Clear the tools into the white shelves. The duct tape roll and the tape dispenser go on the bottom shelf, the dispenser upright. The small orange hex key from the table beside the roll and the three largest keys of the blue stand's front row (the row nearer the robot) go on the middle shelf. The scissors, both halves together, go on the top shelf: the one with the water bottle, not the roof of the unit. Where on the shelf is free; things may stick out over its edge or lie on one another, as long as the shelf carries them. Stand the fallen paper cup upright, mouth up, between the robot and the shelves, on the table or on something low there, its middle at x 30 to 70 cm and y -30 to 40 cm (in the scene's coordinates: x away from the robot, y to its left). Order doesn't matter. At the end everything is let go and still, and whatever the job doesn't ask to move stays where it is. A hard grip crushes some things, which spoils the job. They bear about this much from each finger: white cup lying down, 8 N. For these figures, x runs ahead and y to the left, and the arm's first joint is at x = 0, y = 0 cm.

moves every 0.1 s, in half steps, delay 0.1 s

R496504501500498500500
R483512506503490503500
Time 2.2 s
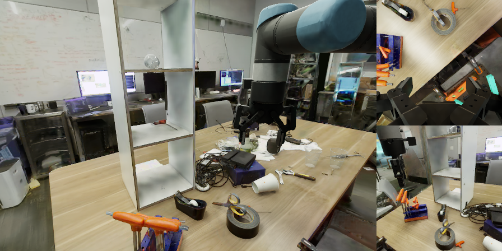C518 R549549360498600501600502493085

R464526511507476506500
R442542515508464510500
R425556515510452511500
R410566510512444515500
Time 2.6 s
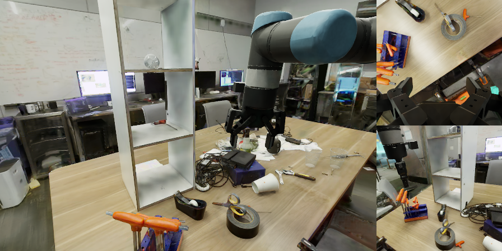C518 R540554363492600506599507512085

R398572501516436515500
R390574489517432517500
R387576477521428516500
R388576462521426518500
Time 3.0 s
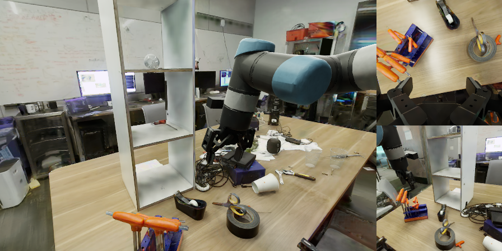C518 R521566362478597512584513552085

R392572450523426517500
R401566438523428517500
R411560430523432515500
R425554428520438514500
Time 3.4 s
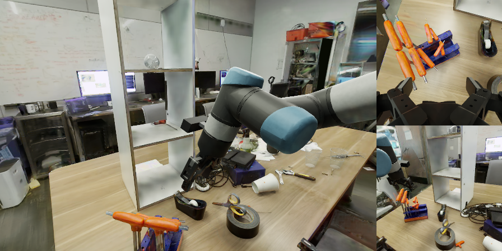C518 R502577353462592513551509585085

R438544429519446512500
R453536436517454511500
R466528448514466508500
R481520466506478504500
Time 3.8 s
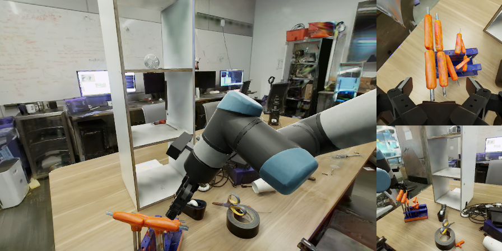C518 R492583342452587511523501597085

R493512481503490501500
R501508491
R502508495
R502506495
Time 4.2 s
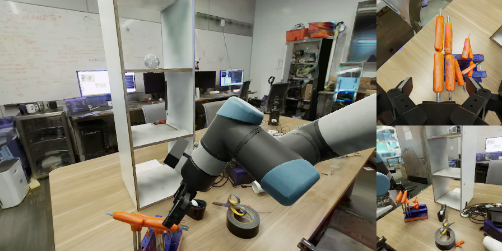C518 R491584341450586510519499598085

R502506495
R502506495
R501504497
hold
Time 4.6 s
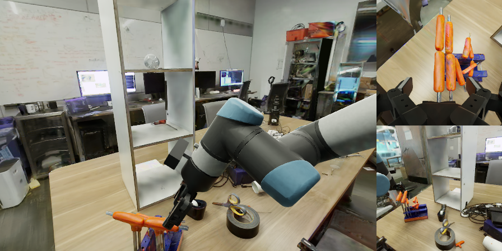C518 R491584340451586510519500598085

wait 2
R488520502
R469554507
R460568508500502500500
R474546505
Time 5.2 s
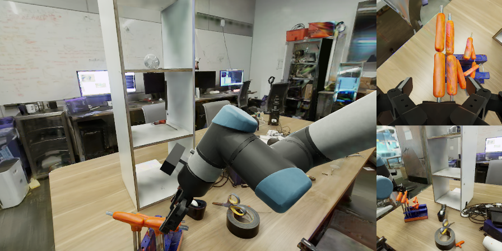C518 R487592341451587510519500598085

R492514501
hold
hold
hold
R500498500500500500460
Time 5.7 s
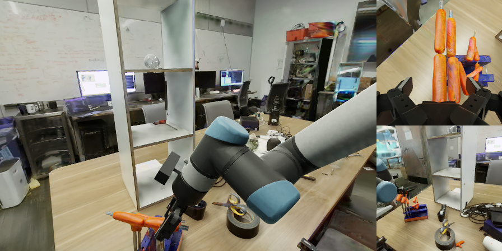C518 R486594341451587510519500598085

R500498500500500500460
R500498500500500500460
R500498500500500500460
R500498500500500500460
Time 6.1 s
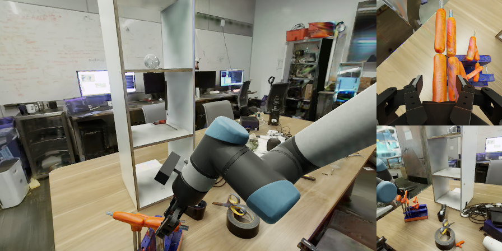C518 R486594341451587510520500598042

R500498500500500500460
R499498503500500500472
R499498503500500500479
R498498501500500500479
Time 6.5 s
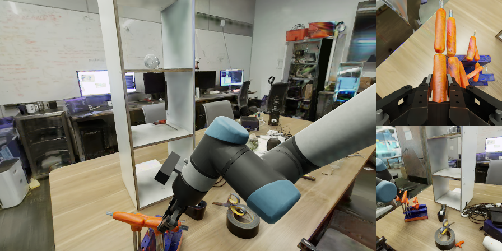C518 R486593341451587510520500598021

R500498500500500500479
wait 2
R500488500
R500478500
R500436500
R498402501
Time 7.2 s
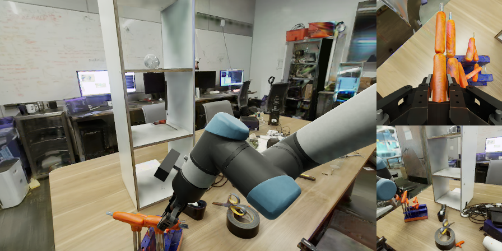C518 R486590341451587510520500598021

R499376503
R499376503
R500376500
R500376500
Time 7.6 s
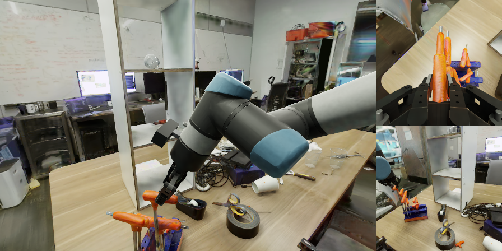C518 R486567341451587510520500598021

R500378500
R500378500
R500376500
R500376500
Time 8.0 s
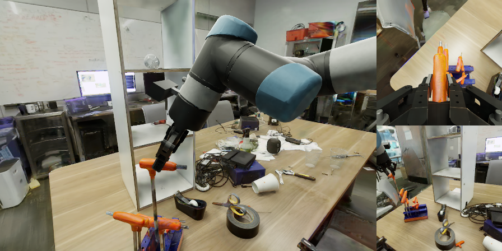C518 R486545341451587510520500598021

R513384517506496500490
R526392531514490497490
R548408555524482496490
R557420569530478493490
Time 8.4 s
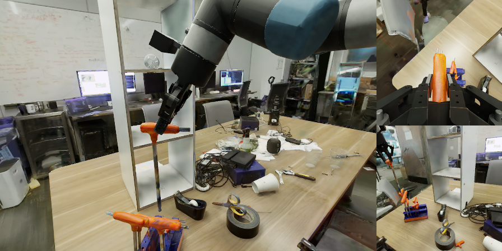C518 R490526345452587513514493599021

R542454551520484497490
R519480523510494498490
hold
hold
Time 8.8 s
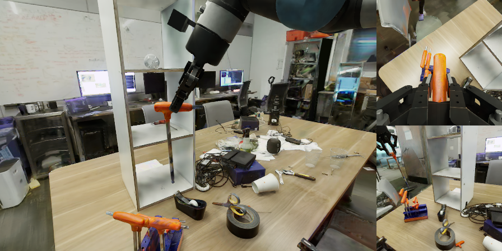C518 R495520352452586518507483598021

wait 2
R497500503500498500490
R488498519504494501490
R476496541511488500490
R464496564518482502490
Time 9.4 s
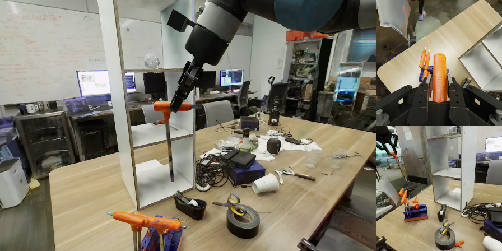C518 R494520355451585519504481598021

R452498586522476503490
R444500603529472504490
R438502621533468503490
R434506633539464503490
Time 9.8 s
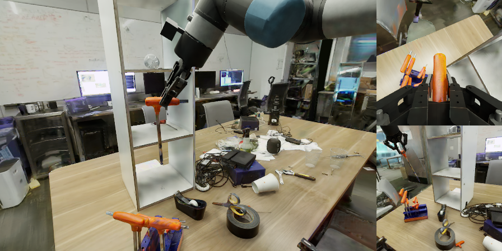C518 R484519371446581524489464593021

R430512647543460501490
R430522653549460499490
R435530660552460498490
R438538661554460497490
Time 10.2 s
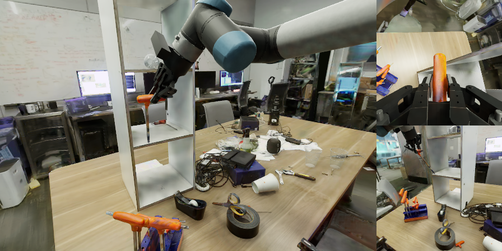C518 R472522398439572533468440573021

R444546661557458494490
R449556657559460491490
R457566650560462491490
R465572643558466489490
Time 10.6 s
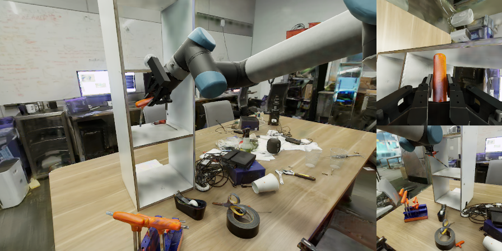C518 R463531426433561541450421536021

R473576631558468489490
R480578620555470488490
R485580605553474487490
R491576593548478487490
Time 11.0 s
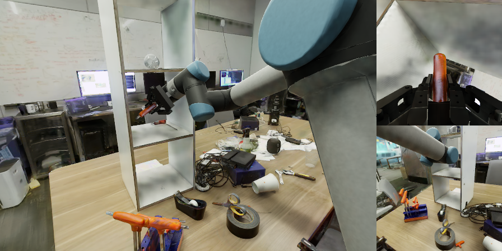C518 R458544448428551547441419497021

R495572579545482488490
R498566565539484490490
R500556551531486491490
R502544535523490494490
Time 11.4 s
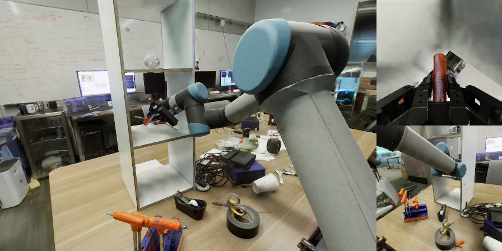C518 R458556460426543552438428471021

R502528523513494495490
R502516510506498498490
R500508506
R501506504
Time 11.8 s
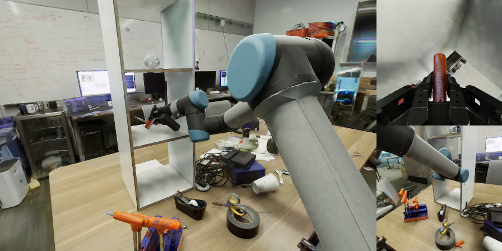C518 R458559462425541552437431465021

R501506504
R501506504
R501506502
R501504502
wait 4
R500512500
R500530500
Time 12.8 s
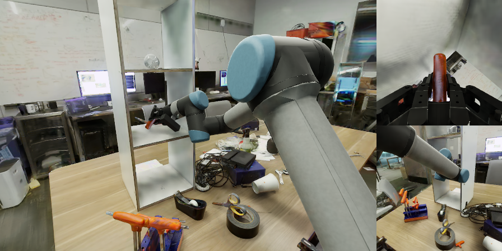C518 R458559463425541552437431465021

R500538500
R500526500
R500510500
hold
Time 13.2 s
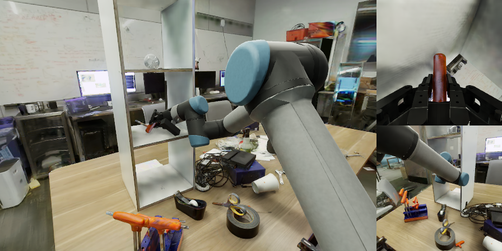C518 R458564463425541552437431465021

hold
hold
R499502498500500500522
R500502500500500500522
R500500500500500500522
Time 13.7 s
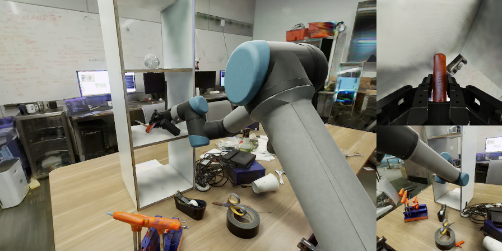C518 R458564463425541552437431465029

R500500500500500500514
hold
hold
R510500492
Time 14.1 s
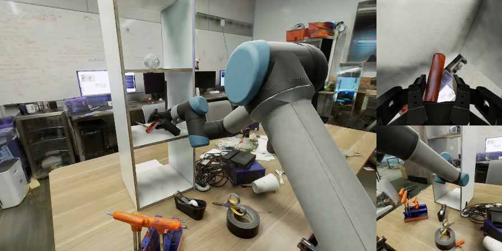C518 R458564463425541552437431465043

R517498487
R524496483
R514492491
R514490491
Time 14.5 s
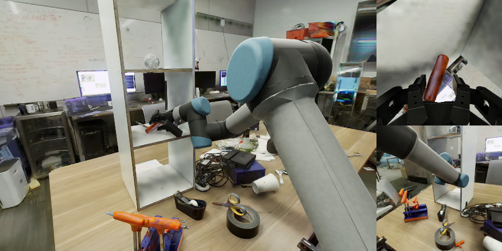C518 R461565460426542552437431465043

R514488491
R517486487
R516486490
R512486491
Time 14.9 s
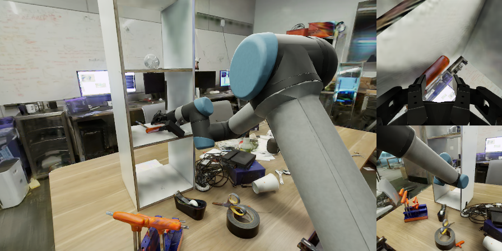C518 R463565459426542552437431465043

R523474481
R533460467
R526464473
R512478487
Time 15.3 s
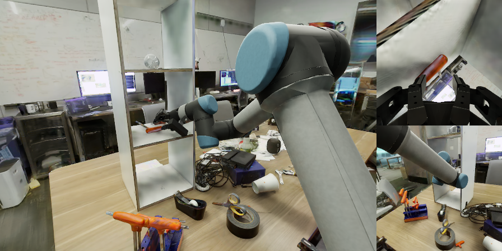C518 R467561454425542552437431465043

R502490499
R502492499
R500490500
R500490500
R500492500
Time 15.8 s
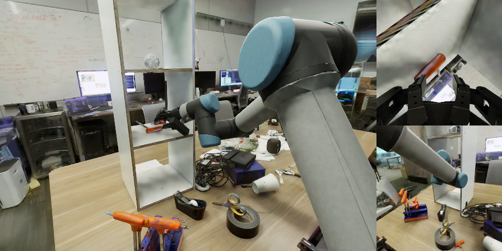C518 R468561454425542552437431465043

R500494500
hold
hold
hold
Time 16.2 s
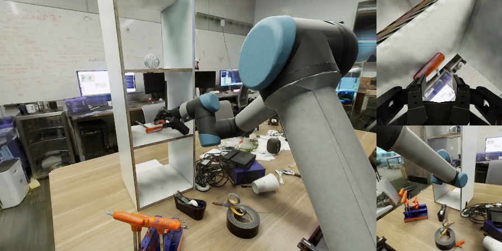C518 R468560454425541552437431465043

hold
R501500497498500501500
R500502489492502503500
R498504477485506505500
R497506463477508506500
R494508449471512508500
R496512436464514511500
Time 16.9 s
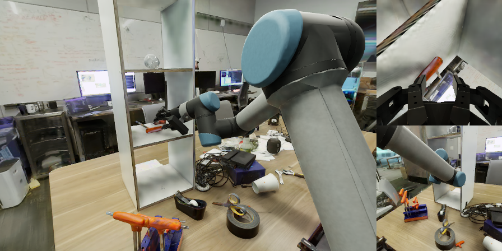C518 R467560449426545550438425476043

R495516423458518513500
R497520411452518513500
R498522403447522513500
R502524395445524512500
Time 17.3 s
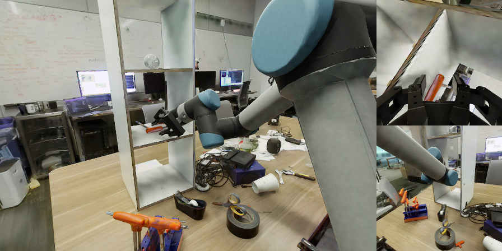C518 R467563435428552545444417506043

R505528385442528511500
R511532379440530511500
R515536373438534510500
R520538369439536507500
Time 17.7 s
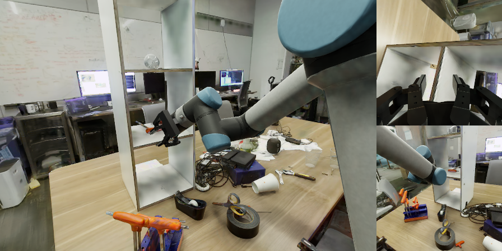C518 R469568414431562537455423546043

R523540366440538505500
R530544366442538504500
R534546366442540504500
R537546369445540501500
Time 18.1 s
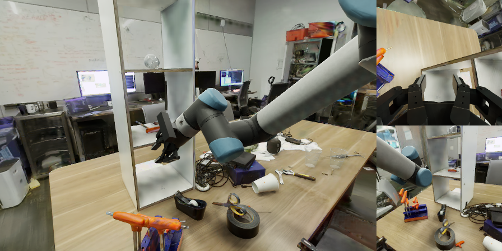C518 R474574391437572528473446579043

R541546372447540500500
R542546376452538496500
R544546382454536498500
R543544391460534495500
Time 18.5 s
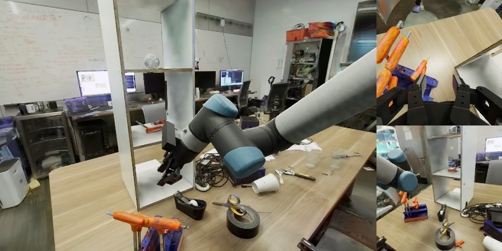C518 R482582369443580519494473596043

R542542404464532494500
R539538413468528493500
R535534426475524494500
R529528438479520495500
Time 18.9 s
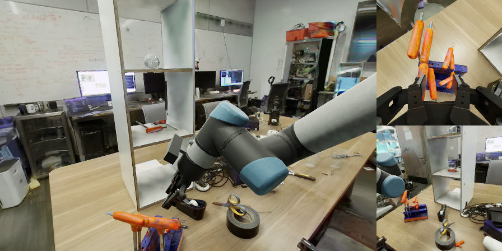C518 R489588353449585512512493599043

R521522454486516497500
R513514472490510497500
R507510485496504499500
R502506493
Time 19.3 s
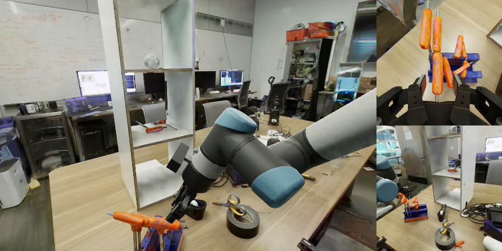C518 R492591348451586510519499598043

R501506496
R501504497
R501504497
R501504497
R501504497
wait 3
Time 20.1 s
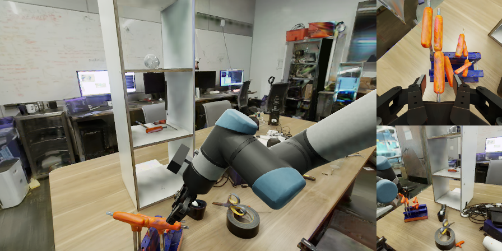C518 R492591347451586510519500598043

hold
R490518502
R472550506
R466564506
R478542504
R494510500
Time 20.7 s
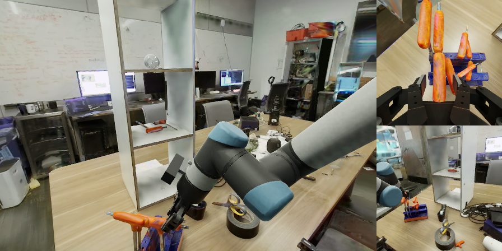C518 R487600348451586510519500598043

hold
hold
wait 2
R499498503500502500460
R499498503500502500460
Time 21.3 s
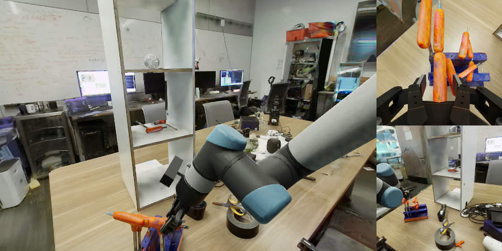C518 R487600348451586510519500598042

R499498503500500500460
R500498500500500500473
R500498500500500500479
R500498500500500500479
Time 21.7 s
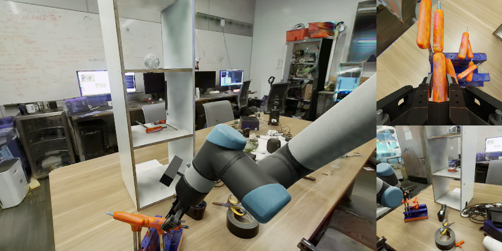C518 R487599348451587510520500598021

R500500500500500500479
hold
R501488502
R500478500
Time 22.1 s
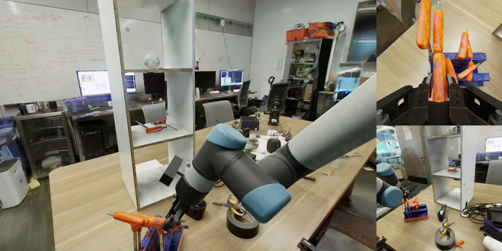C518 R487599348451587510520500598021

R500436500
R498404501
R499376503
R499378503
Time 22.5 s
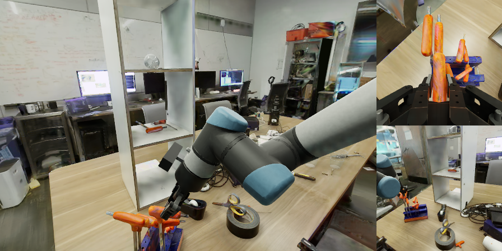C518 R487585348451587510520500598021

R500378500
R500380500
R500380500
R500380500
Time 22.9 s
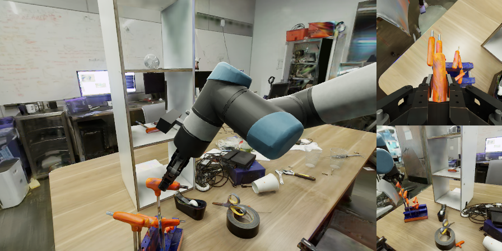C518 R487563348451587510520500598021

R501378504502498499490
R504380505
R524394530514490497490
R544408550522484496490
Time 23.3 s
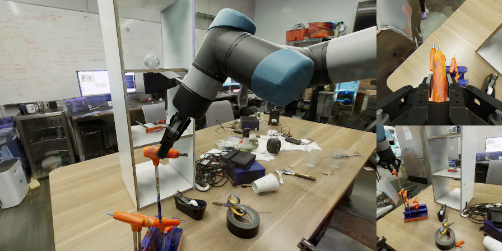C518 R488542349451587510518498598021

R562422571531478493490
R565426572531476493490
R566430576531476493490
R565428574532476495490
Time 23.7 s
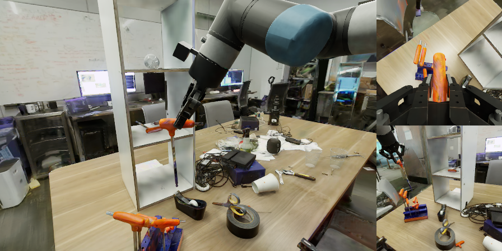C518 R500529362453586520503479598021

R541454549520484497490
R518478521510492498490
hold
hold
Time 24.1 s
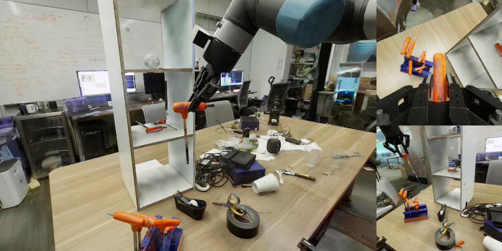C518 R505523368453585525496470595021

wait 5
R496500506
R487500522506494500490
R473498548515486501490
R459500575523476500490
R444502597530470500490
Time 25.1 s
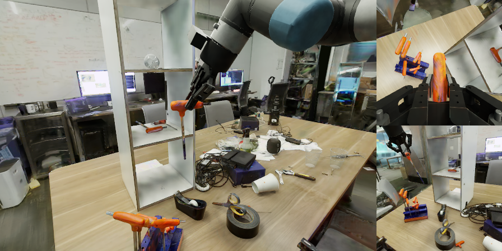C518 R501522375450582528489463592021

R434506616535464498490
R424512630542460498490
R419520638548458497490
R414530642554456495490
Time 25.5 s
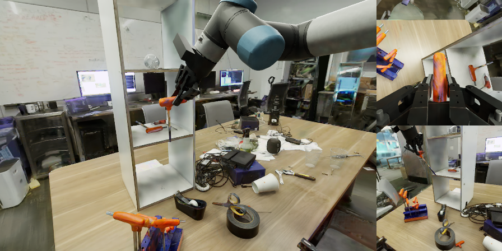C518 R488524397444575535468442575021

R414540642557454494490
R414552638559454491490
R416564631560456491490
R421572622560458489490
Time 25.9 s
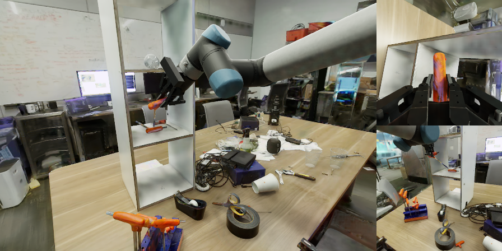C518 R473532422436563544449422537021

R427580610560460489490
R434582594557464488490
R442584581555470488490
R451582565551474488490
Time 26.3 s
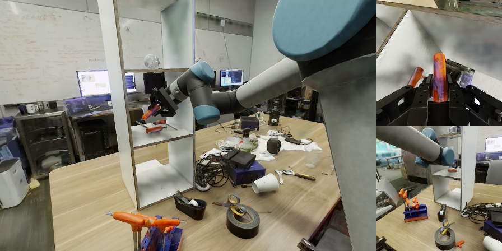C518 R461545441429551550439421494021

R461576550543478491490
R468566535535482491490
R477550523528486494490
R486534514518492496490
